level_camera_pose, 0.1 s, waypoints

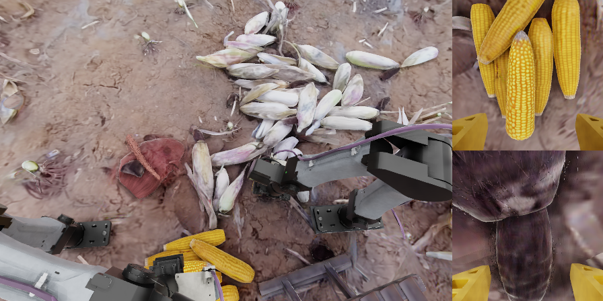R 170 780 206, -7 99 13, 98 10 -18, 57. L -82 588 -56, 17 99 4, 15 1 -99, 63. Camera 991, 3 91 41, 100 -4 0
R543695302493599513598510482057 L480647236517599504515501401063

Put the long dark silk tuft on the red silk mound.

R542698302491599514598511484053 L480647236517598503515500401064
